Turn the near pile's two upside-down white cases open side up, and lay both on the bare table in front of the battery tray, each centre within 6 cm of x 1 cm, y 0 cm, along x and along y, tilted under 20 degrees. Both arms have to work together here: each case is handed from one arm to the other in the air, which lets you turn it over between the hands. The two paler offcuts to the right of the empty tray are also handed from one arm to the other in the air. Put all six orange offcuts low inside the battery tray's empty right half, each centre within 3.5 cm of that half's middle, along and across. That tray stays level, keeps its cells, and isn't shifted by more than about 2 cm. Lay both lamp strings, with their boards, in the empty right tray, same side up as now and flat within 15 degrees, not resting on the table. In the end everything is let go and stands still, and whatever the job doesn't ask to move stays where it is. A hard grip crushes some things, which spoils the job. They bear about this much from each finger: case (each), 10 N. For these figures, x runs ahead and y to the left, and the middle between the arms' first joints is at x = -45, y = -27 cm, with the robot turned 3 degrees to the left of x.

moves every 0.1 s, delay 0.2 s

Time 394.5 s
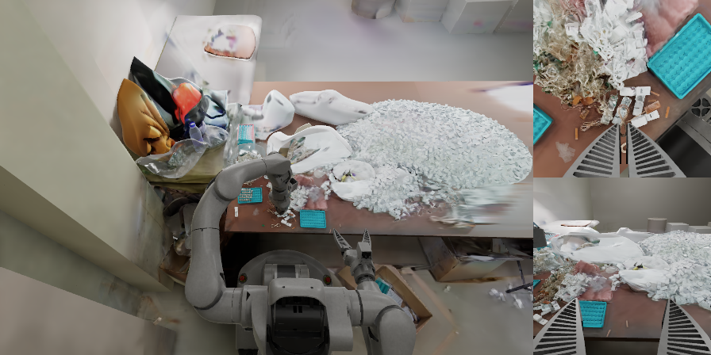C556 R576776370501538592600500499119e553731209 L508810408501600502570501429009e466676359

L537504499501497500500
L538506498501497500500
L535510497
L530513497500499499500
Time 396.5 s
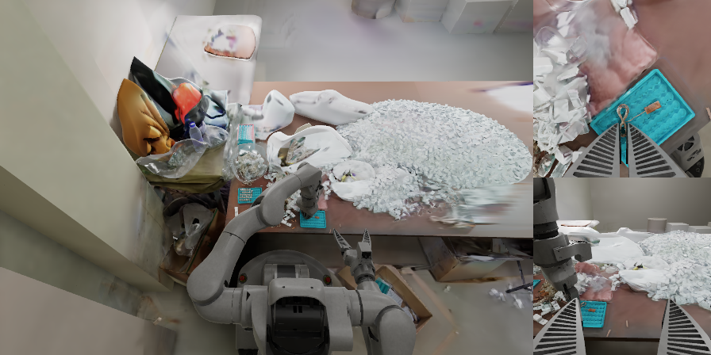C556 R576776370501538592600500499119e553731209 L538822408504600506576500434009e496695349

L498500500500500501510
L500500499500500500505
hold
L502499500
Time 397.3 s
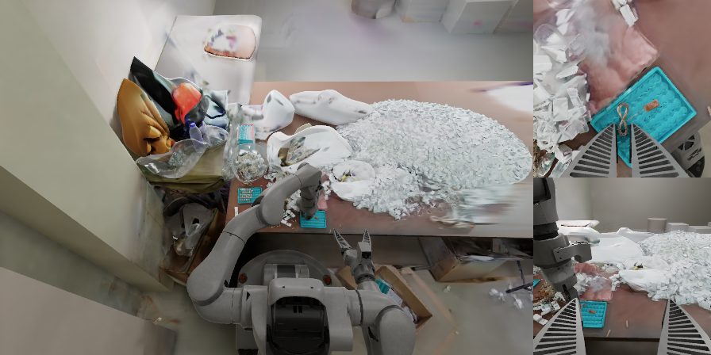C556 R576776370501538592600500499119e553731209 L537822407503600506575501434018e496695349

hold
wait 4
L499491500500505500500e499492501
L499483499500510501500e495482503
L496478501501521501500
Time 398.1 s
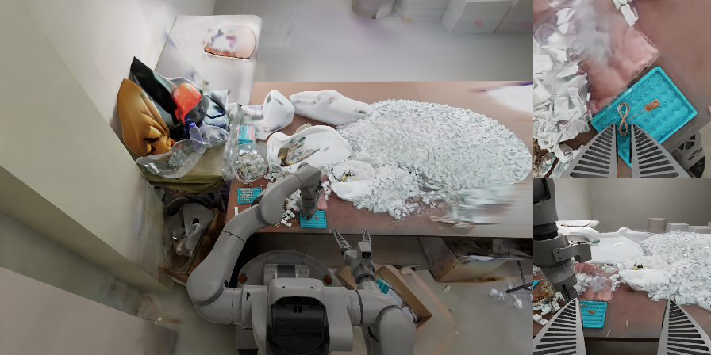C556 R576776370501538592600500499119e553731209 L537820407504600505572501431018e494691350

L490483496499529502500
L488483497500532502500
L489483497501533502500
L487486496501533501508
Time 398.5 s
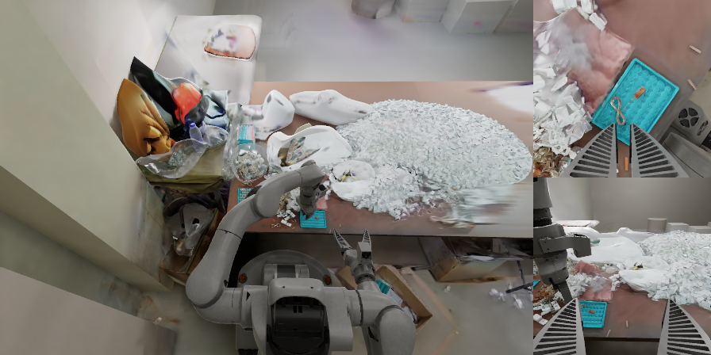C556 R576776370501538592600500499119e553731209 L535814405504600503545501410018e490683351

L486488495500533501508e475476507
L484492493500533502505e474481508
L484497490500532501500
L483501490500532501500
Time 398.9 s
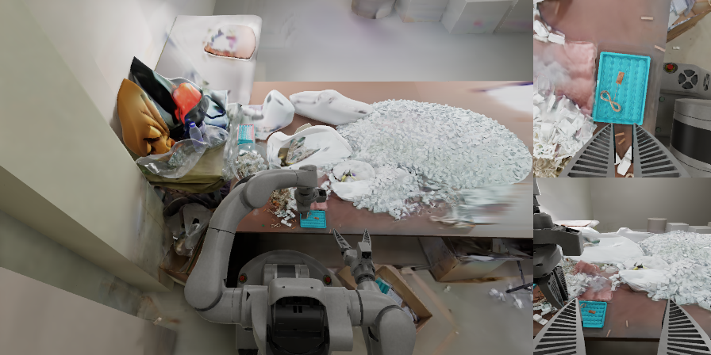C556 R576776370501538592600500499119e553731209 L529810402503600502492502400025e482672353

L484502492500533501500
L486506492500533502500
L487509492499533502500
L490511493499531501500e489506506
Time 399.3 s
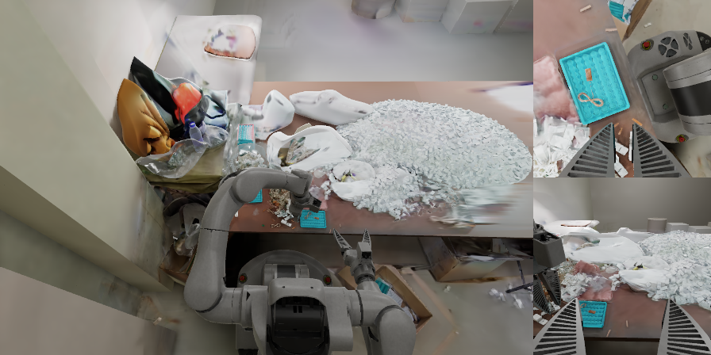C556 R576776370501538592600500499119e553731209 L523812398502600501447502415025e477668355

L491512494500528501500e489508507
L493514492499523501500
L493513493499520501500
L495508498499511501500
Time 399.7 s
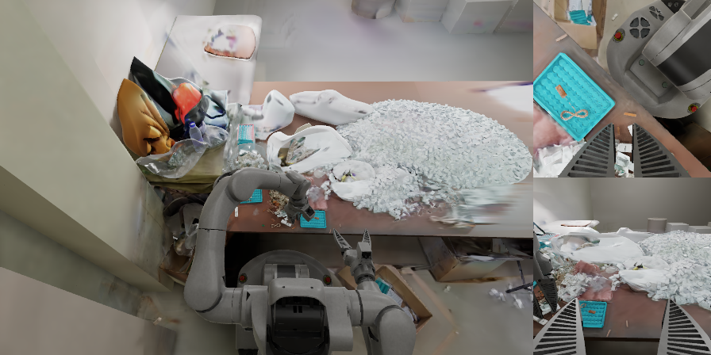C556 R576776370501538592600500499119e553731209 L521816396501600500420501441025e474669356

L497504500500504501500
L497503501
L497503501
L497502502
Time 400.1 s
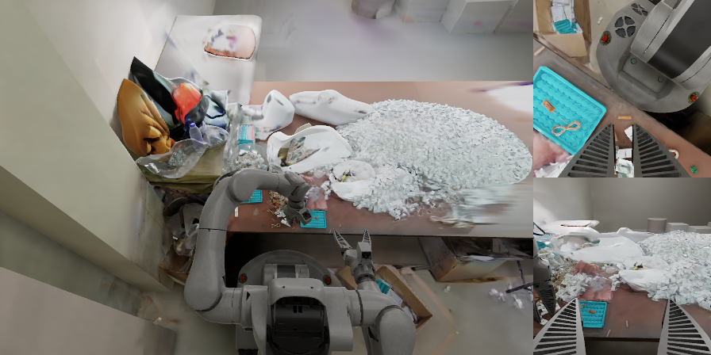C556 R576776370501538592600500499119e553731209 L520817395501600499416500446025e474670356

L497502502
L497501501
L498501501
hold
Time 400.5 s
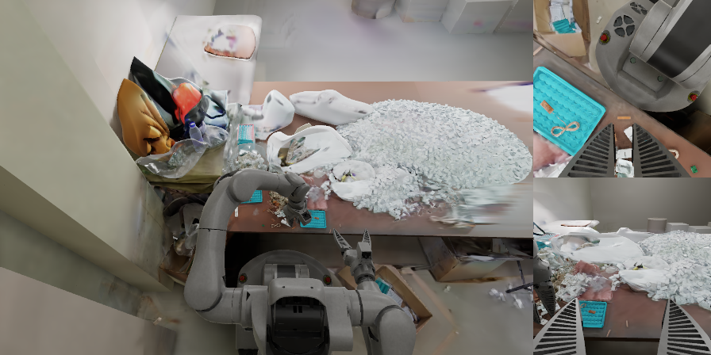C556 R576776370501538592600500499119e553731209 L520817396500600500416500446025e475671356

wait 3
L501506498
L502510496500499500500
L503511495
L503509496
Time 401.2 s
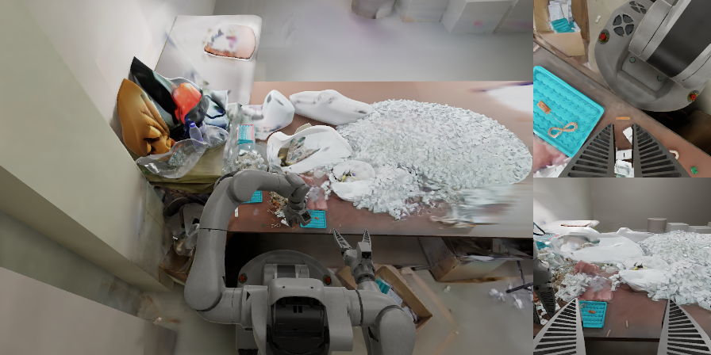C556 R576776370501538592600500499119e553731209 L520820395500600500416500446025e475672356

L502506496
L501505498
L501506499
L501507499
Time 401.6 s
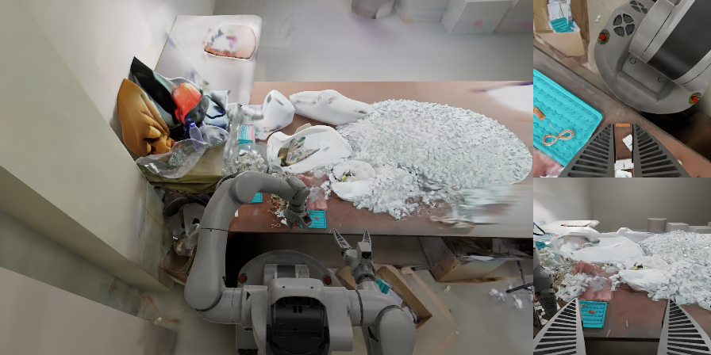C556 R576776370501538592600500499119e553731209 L520822394500600500416500446025e476674356

L501505500
L501504500
L501504501
L500503501e496505502
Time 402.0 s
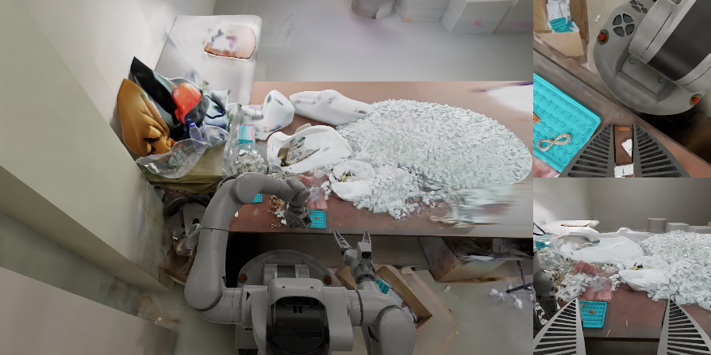C556 R576776370501538592600500499119e553731209 L521824393500600500416500446025e476675357

L500500500
L500500500
hold
hold
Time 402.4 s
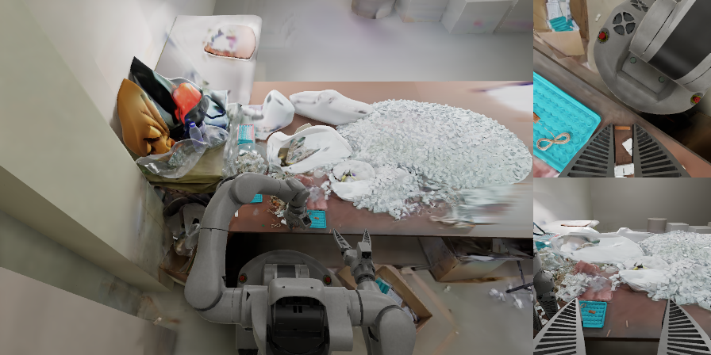C556 R576776370501538592600500499119e553731209 L520824394500600500416500446025e475676357

hold
L502500499
L503500498
L503500498
L502500499
L502500499
L503500499
L503500499
L502500498
L502500498
L503500499
L503500499500500499495
L502500498500500499495
L502500498500500500495
L502500499500500500495
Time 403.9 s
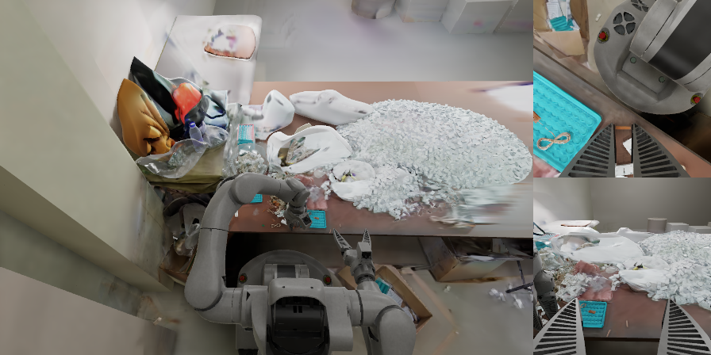C556 R576776370501538592600500499119e553731209 L520824394500600500416500445020e475676357

L502500499500501500495
L502500499500501500495
L502500499500500499509
L502500498
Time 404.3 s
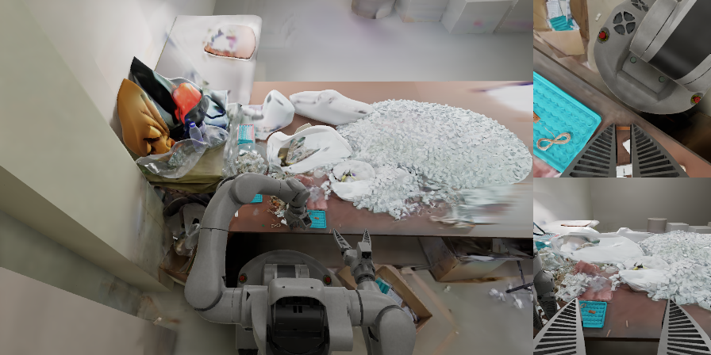C556 R576776370501538592600500499119e553731209 L521824394499600501416500446019e475676357

L502500498
L502500499
L502500499
L502500498
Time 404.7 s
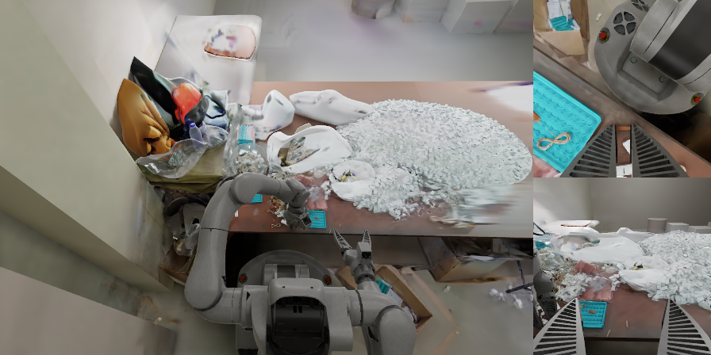C556 R576776370501538592600500499119e553731209 L520824394500600501416500446019e474674357

L502500498
L502500499
L501495499
L501489498
L484478503501493499500
L467470507502486499500
L462473516502484499500
L466481519502486499500e468484500
